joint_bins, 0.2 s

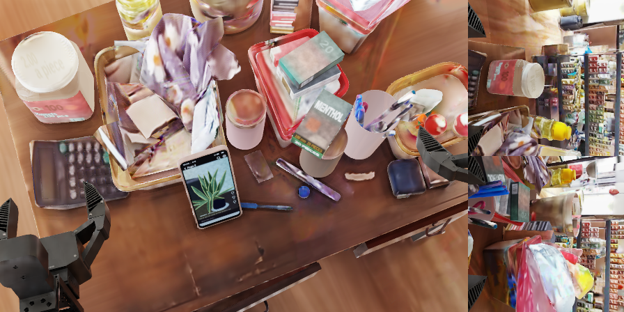R joints 24 -9 -48 -160 -26 62 38, 369 -345 207, 93 24 -28, 26 -97 1, 94. L joints -5 8 11 -159 42 89 21, 458 196 205, 93 -14 -34, -15 -99 1, 94. Camera 174 43 955, 29 -12 -95, -37 -93 0

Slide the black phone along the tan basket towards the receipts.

128 128 128 128 128 128 128 255 103 140 115 167 221 121 227 255
